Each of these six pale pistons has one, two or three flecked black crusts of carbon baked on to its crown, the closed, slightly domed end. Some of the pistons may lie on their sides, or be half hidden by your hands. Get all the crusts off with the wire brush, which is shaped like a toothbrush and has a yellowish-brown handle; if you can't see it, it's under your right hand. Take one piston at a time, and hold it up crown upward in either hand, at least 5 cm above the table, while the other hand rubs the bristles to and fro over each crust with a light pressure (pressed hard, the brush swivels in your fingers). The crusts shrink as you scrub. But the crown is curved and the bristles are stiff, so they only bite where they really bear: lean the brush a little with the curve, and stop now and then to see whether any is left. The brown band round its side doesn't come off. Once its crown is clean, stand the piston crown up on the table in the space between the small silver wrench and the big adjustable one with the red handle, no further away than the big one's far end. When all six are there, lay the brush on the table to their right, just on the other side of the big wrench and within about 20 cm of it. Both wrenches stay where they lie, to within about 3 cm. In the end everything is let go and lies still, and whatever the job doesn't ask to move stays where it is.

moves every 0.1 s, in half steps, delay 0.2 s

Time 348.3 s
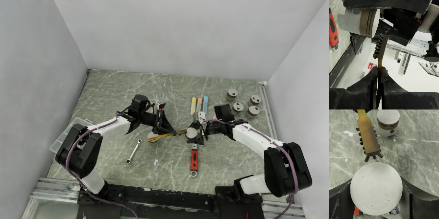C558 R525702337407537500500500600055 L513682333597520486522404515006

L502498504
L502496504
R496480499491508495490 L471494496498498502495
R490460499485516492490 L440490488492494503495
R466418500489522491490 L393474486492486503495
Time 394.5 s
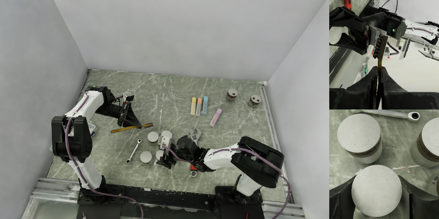C558 R491721319413545520523502597055 L476672337596521483524404513006

R504506501502506502522 L501494496
R504506501502506502522 L501496496
R504506501502506502521 L499498496
R502504502
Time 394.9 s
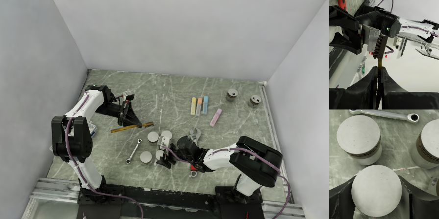C558 R491722319413545520524502597064 L476670336597519483521403514006

hold
R499496504
R499494504
R519496491495498493500 L500504500
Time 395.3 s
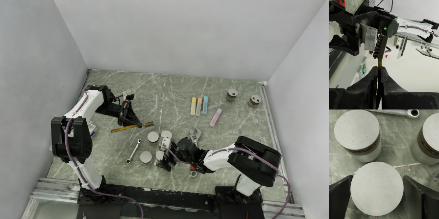C558 R492723319413545522525502597076 L477669336597519483521403513006

R541500477488496481500 L500506500
R557464472488496481500 L500506500
R565424473490498485500 L500506500
R570388495495502495500 L500504500
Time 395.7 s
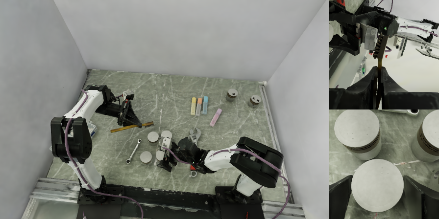C558 R494722318415547522526502597076 L477669336597519483521403513006

R575376521498510498500
R590396557500520498500
R601414578499528496500
R616444590497534494500
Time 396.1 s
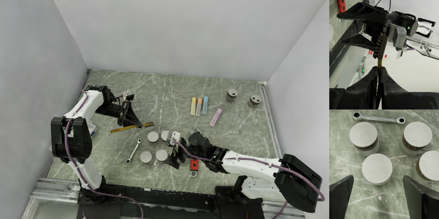C558 R502703319414544527531502595076 L477670336597519483521403514006

R623460593497536494500
R623462597499536496500
R622460599502536498500
R622460603504538499500
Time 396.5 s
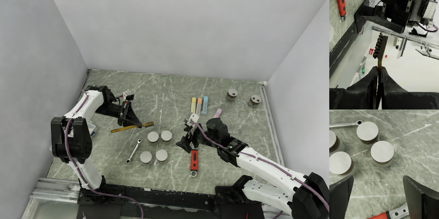C558 R519694336423543547553502585076 L477670336597519484521403514006

R620464603506538499500
R622476605504538499500
R623484607504540498500
R625484613506540499500
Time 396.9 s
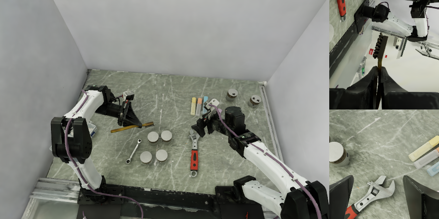C558 R540690354438543566573502568076 L477670336597519484521403514006

R624476617510542499500
R629478623512542498500
R631480622514544498500
R633494622514546498500
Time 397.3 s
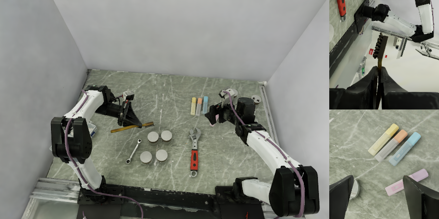C558 R559693370456546577588503548076 L477670336597519484521403514006

R632504618512548498500
R625512613512544498500
R621512607512542498500
R607518593510536499500
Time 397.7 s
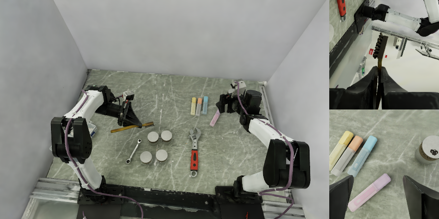C558 R578699387475546585596502527076 L477670336597519484521403514006

R597524582510532499500
R577518563508524499500
R561512551506520499500
R543490535508512499500
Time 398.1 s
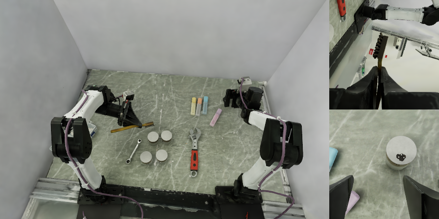C558 R592709399490547588599502510076 L477670336597519484521403514006

R530472528510508499500
R523468519510504499500
R520470516508504499500
R520472516506504499500
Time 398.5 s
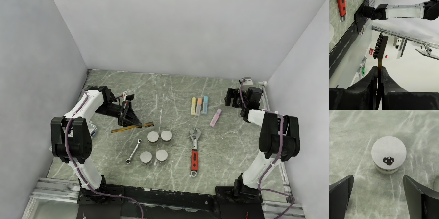C558 R596712403495547588600502505076 L477670336597519484521403514006

R520474514506504499500
R518478512
R511490505
hold
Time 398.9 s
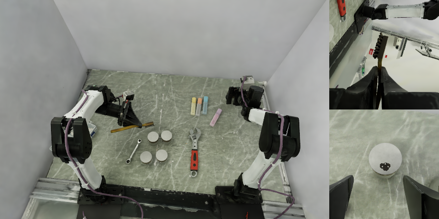C558 R597709404496544590600501504076 L477670336597519484521403514006

hold
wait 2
R499520522
R500538548500500500500
R498558563
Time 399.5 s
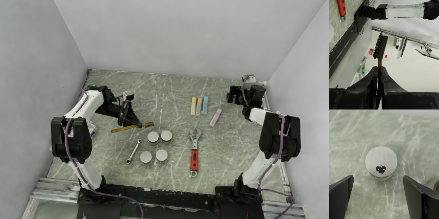C558 R598708405497543590600501503076 L477670336597519484521403514006

R496572561
R493560543500498500500
R488540534
R487518522506496499500
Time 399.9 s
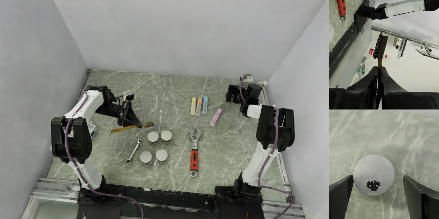C558 R600718413497546589600502502076 L477670336597519484521403514006

R486508516506496499500
R483502512506496499500
R483500510504496499500
R485500508
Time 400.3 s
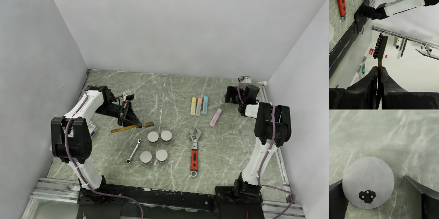C558 R601723415498546589600502502076 L477670336597519483522403514006

R485502508
R485504506
R484504504
R484504504502498500460
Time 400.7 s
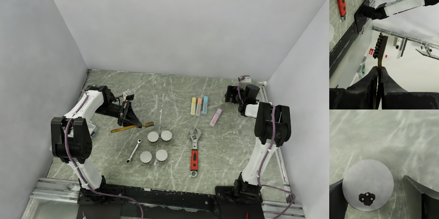C558 R601722416498546589600502502076 L477670336597519483522403514006

R488502504502498500460
R494500501502500500460
R500500500502500500460
R502500498500500500460
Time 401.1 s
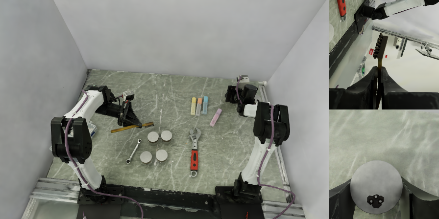C558 R599723416497545589600502503055 L477670336597519483522403514006

R500500498500500500460
R493494493498494500490
R487486490494490501490
R462452471498474500490
R439420451502460500490
R411408417502444500490
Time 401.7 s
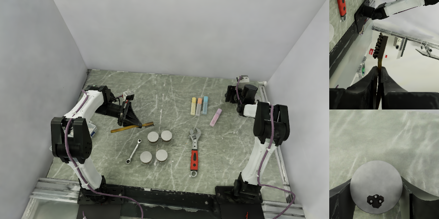C558 R598723416496545589600502504055 L477670336597519483522403514006

R394400395508432501490
R380410384512426500490
R373434375510422501490
R372460367508420501490
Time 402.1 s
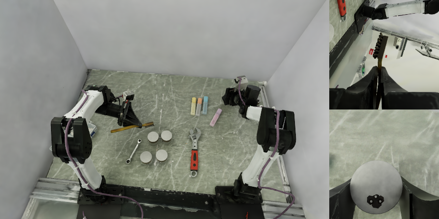C558 R588714405477546586597504524055 L477670336597519483522403514006

R371472363506418501490
R375476363506418501490
R375476363508418503490
R377478359508420503490 L502504518500496500495
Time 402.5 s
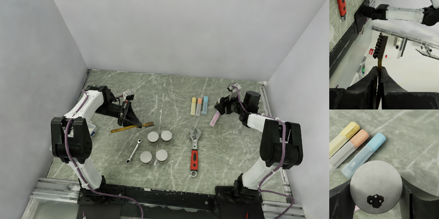C558 R572710388449544574584504555055 L477670336597519483522403514006

R378482354507420505490 L504510534502492500495
R380484352505420505490 L532514530502492502495
R382484352503422508490 L559516523502494502495
R386480351501422508490 L608514508504494499495
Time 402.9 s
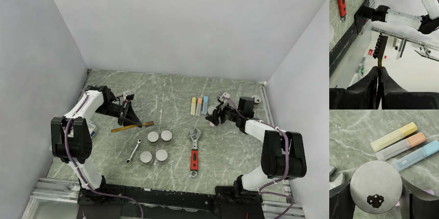C558 R555708371427542554560502580055 L477670337597520485522404515006

R388478349501424508490 L640506508508492497495
R397472360501430508490 L654514508511494493495
R404468369501434510490 L666522509513496490495
R428468394499448510490 L655534510509498491495
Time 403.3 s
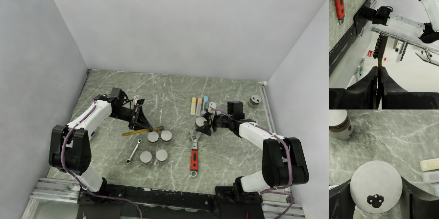C558 R538707353413542526529500596055 L490674333596522482525405518006

R445468418499458510490 L636538511507498491495
R469466448499474510490 L598522522509496491495
R483464466501482510490 L553512537507490493495
R491464475499488510490 L520502544509488493495
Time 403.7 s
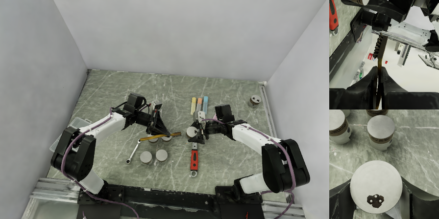C558 R527707340409542506506500600055 L508679329595522478525405517006

R493464479499490510490 L509498537509490495495
R493464479499490510490 L504502530509492495495
R493464479500490512490 L504506528508494497495
R493468481499490510490 L501506524508494497495
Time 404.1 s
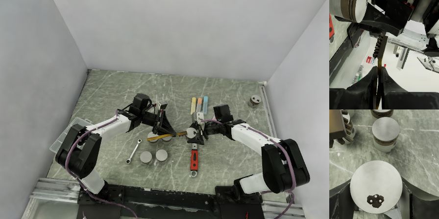C558 R526706339409542504504500600055 L513679330596520480524404517006

R496480484499492508490 L500508518504496499495
R498492488497496504490 L501502510
R501502494
R502504498
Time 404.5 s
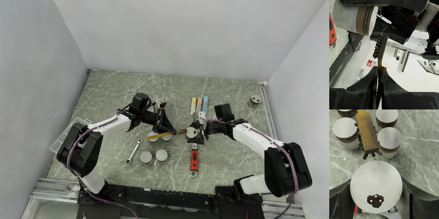C558 R525702337407538500500499600055 L513681333597520483522404516006

R502504500
R502504502
R502504502
R502504502
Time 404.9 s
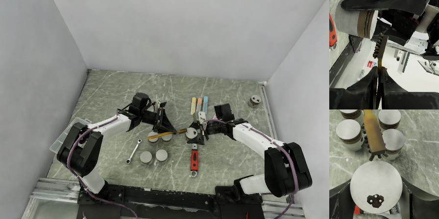C558 R525702337407537499499500600055 L513681333597520484522404515006

R502504500
R502504500
R500504500
R502504500
R502504500
R502504500 L527508505498500512495
R500504500 L554518509493500527495
L580514514497502527495
L594510506503508522495
L563526502504504516495
L531540504504498512495
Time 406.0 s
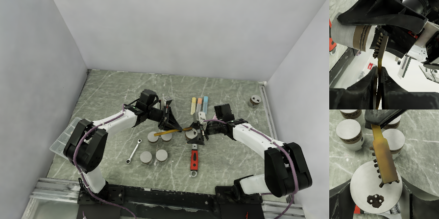C558 R525702337407537499499500600055 L521681336595527482530406516006

L501540476499500510495
L493530444495506511495
L493520491497502506495
R501498504 L495510543497496504495
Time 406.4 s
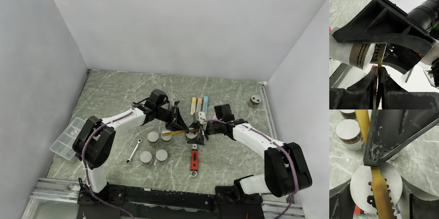C558 R525702336407537499499500600055 L528684336593532481535408515006

R499494506 L498506534501496504495
R499494506 L503508508504498503495
R499494504 L494508454501504506495
R499494504 L490510423499510508495
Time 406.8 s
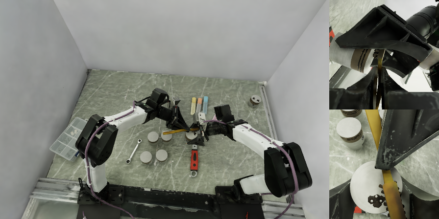C558 R525703336407538499500501600055 L528685338592533481536408517006

R499494504 L491508475497504506495
R499492506 L496504533495500505495
R497492506 L501506526498498502495
R497492506 L504506501502500502495
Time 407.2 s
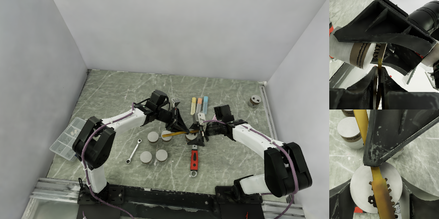C558 R526703336408538499500502600055 L528685335592535482538409516006

R498496502 L491508449501506504495
R498496500 L488512421497510508495
R498496500 L490508473495504507495
R498496502 L496506529493500505495
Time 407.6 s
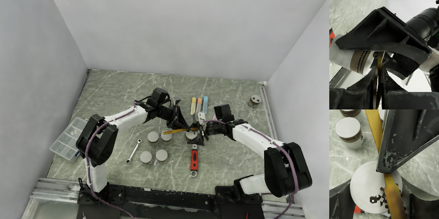C558 R525703336408538500500501600055 L529685338592535482537409515006

R498496502 L499508526497498504495
R500496502 L502508500502498504495
L494514454501502508495
L491518431499504510495
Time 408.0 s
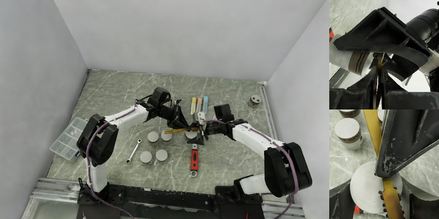C558 R525702337407538500500499600055 L530685339592536481539409516006

L492488437502508504495
L495460448505512493495
L464454474505510479495
L430452491506508467495
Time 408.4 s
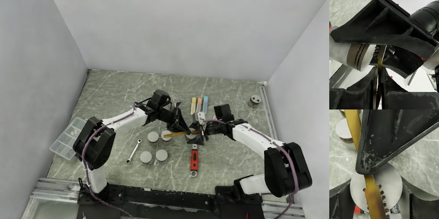C558 R525702337407538500500500600055 L529684334591537481540409514006

R502504498 L402470494501504464495
R501504496 L390486506498498466495
R501504496 L425488498501502474495
R501504496 L462480487503508479495
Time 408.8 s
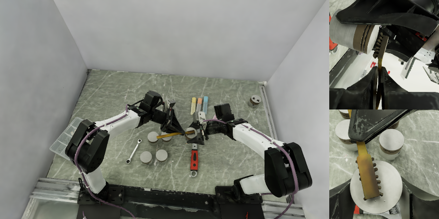C558 R525702337407537500499499600055 L520683334594529482532407517006

R499504496 L490476481506510485495
R499504496 L495476480506510487495
R499504496 L495480480505508489495
R501504496 L495484480503508492495
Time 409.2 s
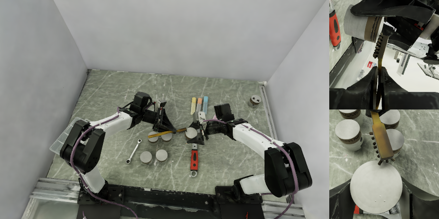C558 R525702337407537500499499600055 L513683336596523484525405518006

R499504496 L496486482503506494495
R501504496 L496488488501504496495
R499504496 L499492492
R500504498
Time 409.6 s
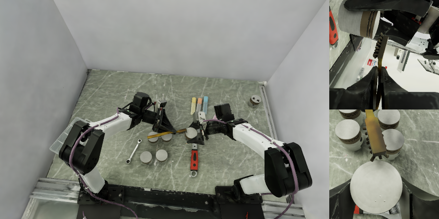C558 R525702337407537500499499600055 L513681334596520481523404516006

R500504498 L500504500
R502504498 L500506500
R502504498 L502504500
R502504498 L502504500
R500504498 L502504500
R500504498 L500504500
L500504502
L500504502
hold
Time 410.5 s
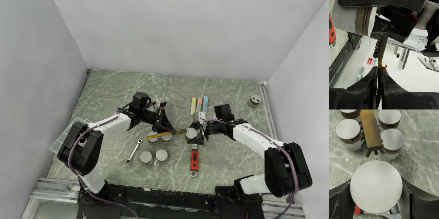C558 R525702337407537500499500600055 L512680333596519480522403515006

hold
L513512506496496513495
L528520513491494523495
L548516528491494527495
L565508548499494524495
L572510559504496518495
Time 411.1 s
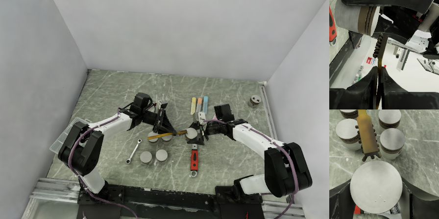C558 R525702337407537499499500600055 L514681332595522480526405519006

L572514559507496511495
L549530538505496509495
L529542518503494510495
L513534492505492507495
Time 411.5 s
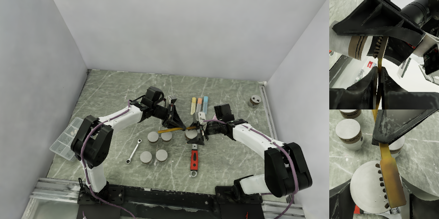C558 R525702337407537500499500600055 L525681338593529479533407518006

L511524476509494507495
L506520449505500507495
R499494506 L500518425502504512495
R497490510 L500512484497500508495
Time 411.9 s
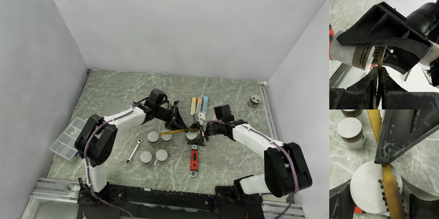C558 R525703335407538499500502600055 L527685337593531481534407516006

R497490510506500501490 L503508554497492506495
R497492508 L504508564501488506495
R499492506 L505508538507490505495
R500494502 L495514478505498509495
